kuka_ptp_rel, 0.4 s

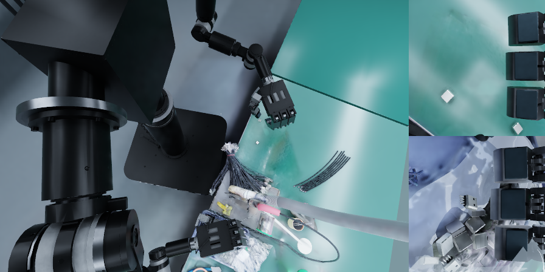R joints 82 -37 -138 -64 60 -66 -27, 372 -407 17, 25 -14 -96, -94 22 -28, 16, tips -110 -72 125, -92 -90 122, -68 -108 122, -46 -127 115. L joints -82 -77 -96 92 -87 -46 -84, 453 89 103, 0 12 -99, 93 -38 -5, 31, tips -112 68 129, -101 102 127, -78 123 128, -54 140 120. Torso joints 42. Base. Camera 253 -316 920, -6 31 -95, 98 19 0

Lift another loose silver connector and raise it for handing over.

R: PTP_REL {A1 0.15, A2 -0.23, A3 0.13, A4 -0.34, A5 -0.01, A6 0.52, A7 -0.56}
R: GRIP(15.3)
L: GRIP(30.4)
